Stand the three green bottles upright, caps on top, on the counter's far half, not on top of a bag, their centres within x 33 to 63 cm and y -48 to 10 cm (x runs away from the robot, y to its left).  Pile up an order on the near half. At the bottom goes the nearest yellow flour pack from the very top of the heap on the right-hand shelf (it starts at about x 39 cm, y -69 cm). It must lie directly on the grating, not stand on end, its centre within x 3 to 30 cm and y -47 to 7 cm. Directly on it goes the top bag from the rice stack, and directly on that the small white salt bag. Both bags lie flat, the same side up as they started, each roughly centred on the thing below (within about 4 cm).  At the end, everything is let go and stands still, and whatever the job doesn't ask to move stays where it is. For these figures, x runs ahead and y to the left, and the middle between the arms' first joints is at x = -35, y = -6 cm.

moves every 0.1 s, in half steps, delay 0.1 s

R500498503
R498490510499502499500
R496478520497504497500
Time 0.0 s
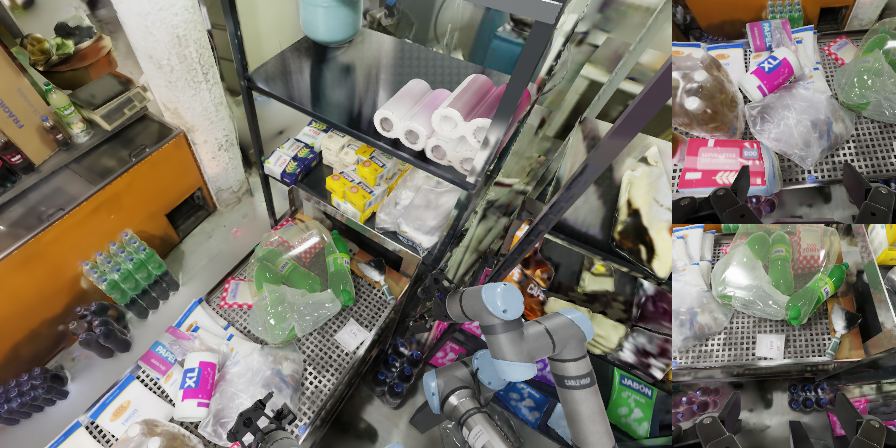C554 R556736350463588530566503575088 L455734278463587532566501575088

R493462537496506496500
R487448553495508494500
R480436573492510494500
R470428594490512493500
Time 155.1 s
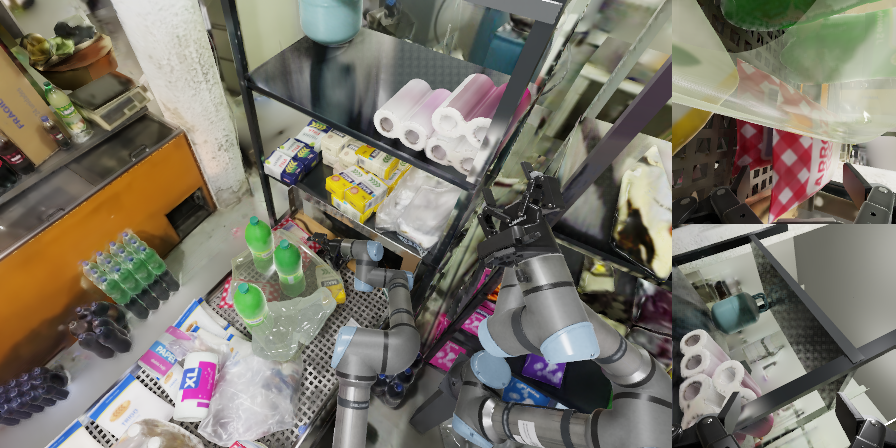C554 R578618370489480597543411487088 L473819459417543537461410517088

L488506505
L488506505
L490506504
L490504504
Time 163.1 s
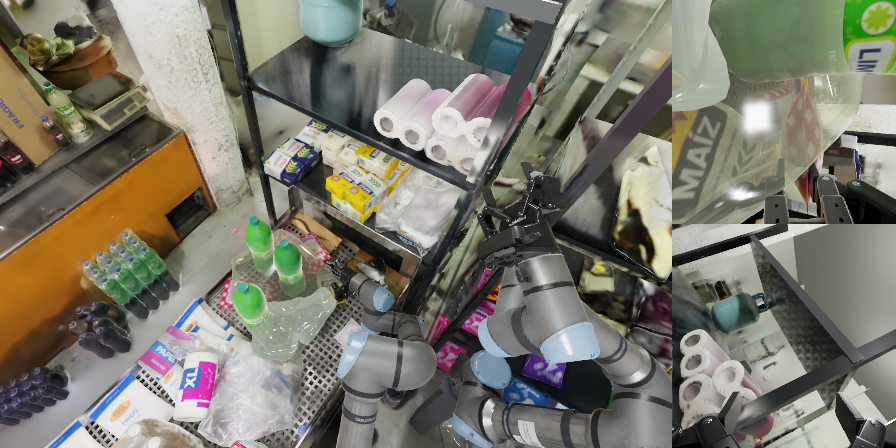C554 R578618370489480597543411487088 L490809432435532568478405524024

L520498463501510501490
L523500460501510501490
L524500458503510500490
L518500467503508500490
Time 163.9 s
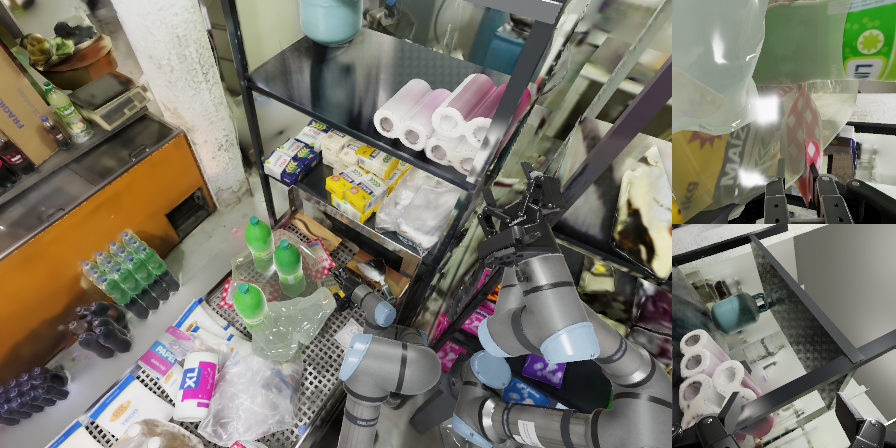C554 R578618370489480597543411487088 L494809423439531573480405524024

L521512458500510500490
L520512457501510501490
L521512456501510501490
L521512456503510503490
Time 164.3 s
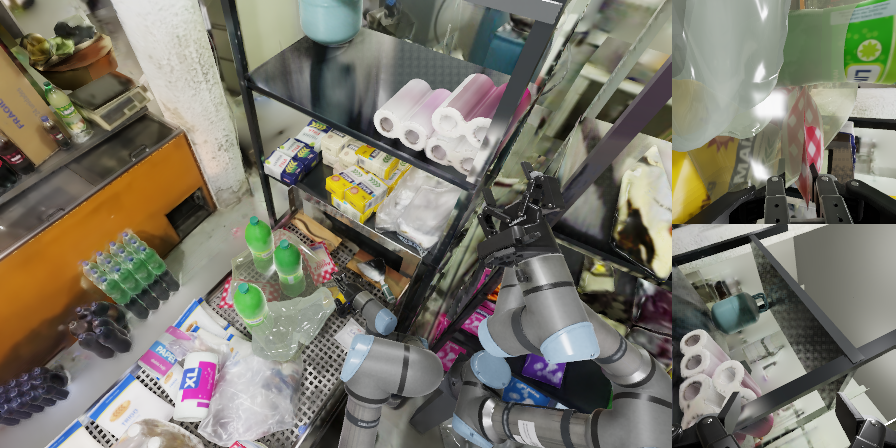C554 R578618370489480597543411487088 L497810418442531576481405524023

L521512456503510503490
L521512456503510503490
L517510465503508503490
L517510465504508504490
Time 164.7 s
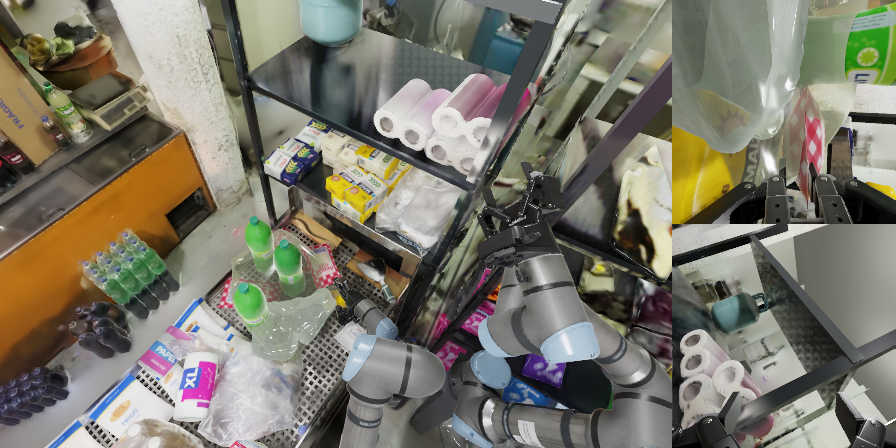C554 R578618370489480597543411487088 L499811413445529578483404523021

L517510465504508504490
L516512464505506506490
L516512464505506506490
L516512464505506506490
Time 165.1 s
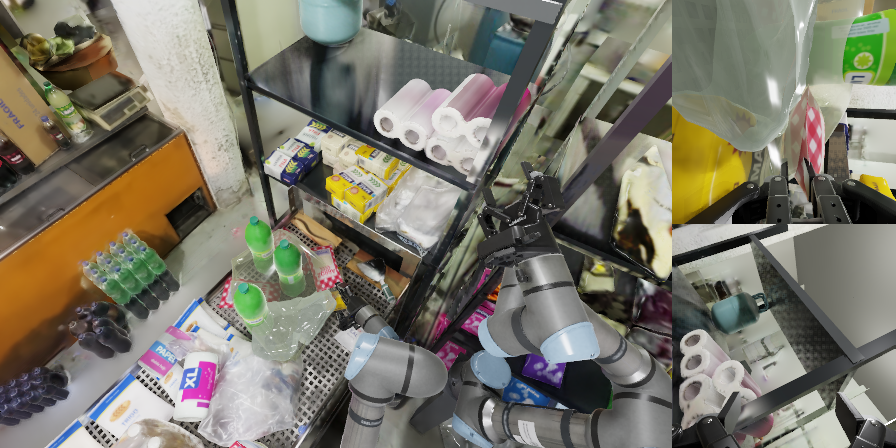C554 R578618370489480597543411487088 L501811409447526581486403521018

L513512467505506506490
L511512471504506504490
L511510474503504503490
L509510478503504503490
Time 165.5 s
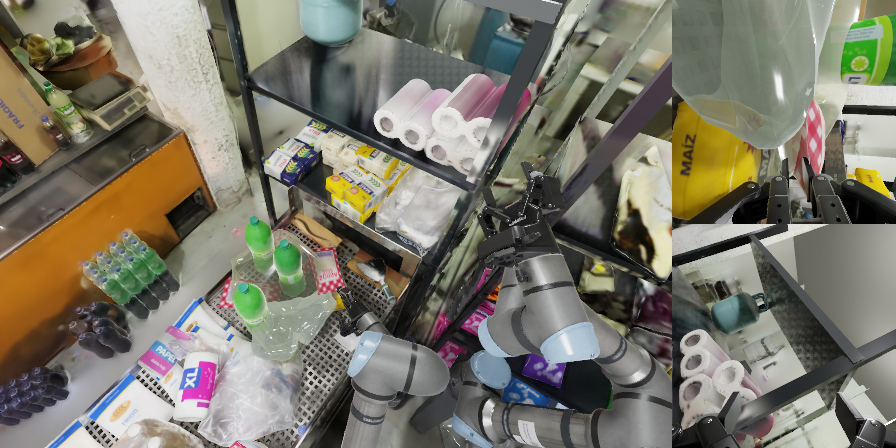C554 R578618370489480597543411487088 L503811405448523583488403519017

L509508478
L508508479
L506506480501502501490
L505506482
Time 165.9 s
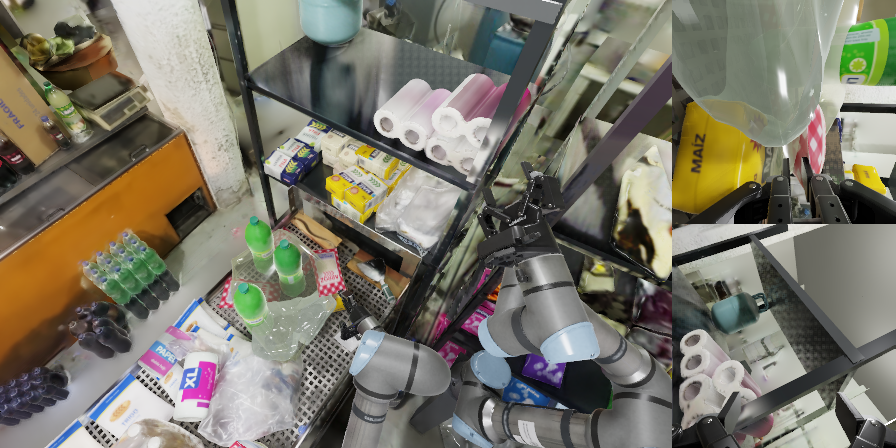C554 R578618370489480597543411487088 L504812402449521583489402518015

L505506485
L505506485501502501490
L505506487
L505506487
